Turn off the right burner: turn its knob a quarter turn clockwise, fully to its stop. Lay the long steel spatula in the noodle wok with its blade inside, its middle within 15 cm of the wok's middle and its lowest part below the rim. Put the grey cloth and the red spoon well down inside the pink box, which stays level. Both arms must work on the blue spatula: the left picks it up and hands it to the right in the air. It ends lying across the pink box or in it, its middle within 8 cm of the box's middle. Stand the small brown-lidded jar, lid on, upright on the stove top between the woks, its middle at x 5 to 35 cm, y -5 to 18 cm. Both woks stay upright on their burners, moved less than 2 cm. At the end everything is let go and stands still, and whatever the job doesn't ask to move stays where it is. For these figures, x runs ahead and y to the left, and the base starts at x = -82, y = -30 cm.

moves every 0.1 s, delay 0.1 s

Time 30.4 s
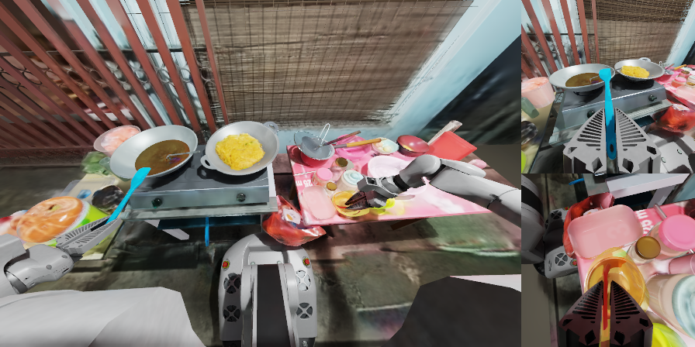C553 R609672324470595506523501597014e630564238 L386612287522549584597500475021e415525161 E500554

R500500499500500500495
R500500500500500500495
R500500500500500500495
R500500500500500500495
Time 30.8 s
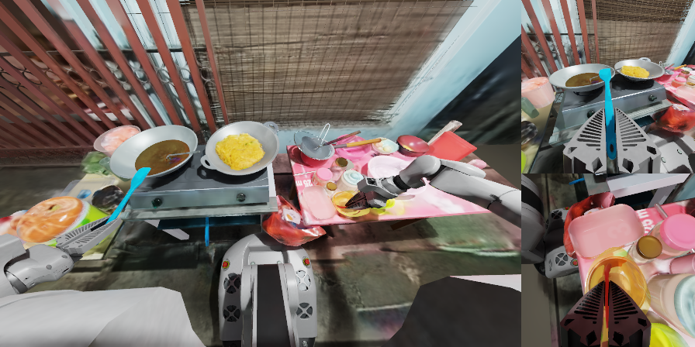C553 R609672324470595506523501597007e630564238 L386612287522549584597500475021e415525161 E500554

R500500500500500500495
R500500500500500500506
hold
hold
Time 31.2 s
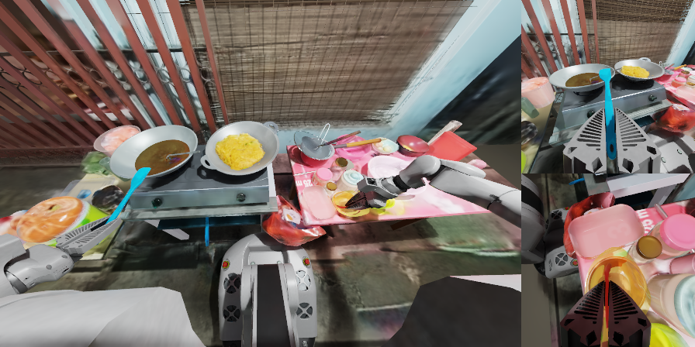C553 R609673324470595506523501597007e630564238 L386612287522549584597500475021e415525161 E500554

hold
R500492500
R500485500
R500473499
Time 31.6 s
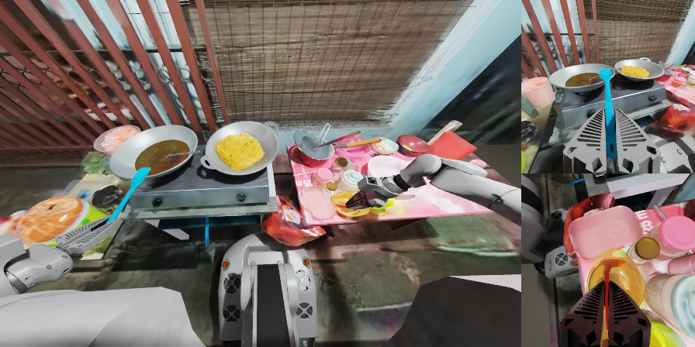C553 R609670324470595507523500597007e630563238 L386612287522549584597500475021e415525161 E500554

R499466496
R495472494499505500500
R490480493499509501500
R483489494499515503500e495508482
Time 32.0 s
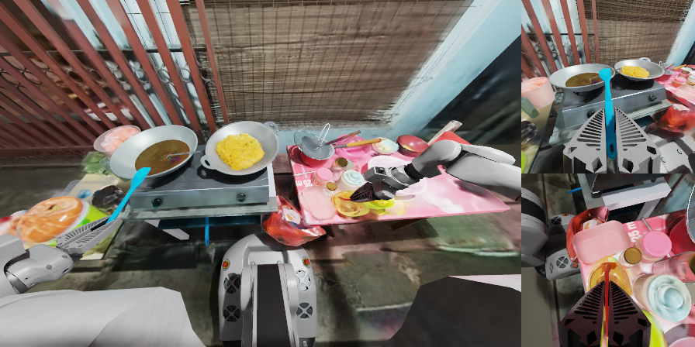C553 R608657327470595510527498596007e632559235 L386612287522549584597500475021e415525161 E500554

R479494497500519504500
R475498503502524504500
R474502505503526504500
R473502505503527505500
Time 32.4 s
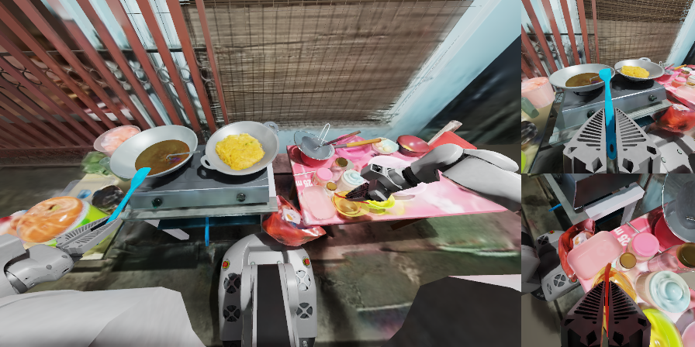C553 R600655327471594520554498584007e629564228 L386612287522549584597500475021e415525161 E500554

R473500508503528505500
R472501508503528505500
R471500509503527505500
R470500509503527505500
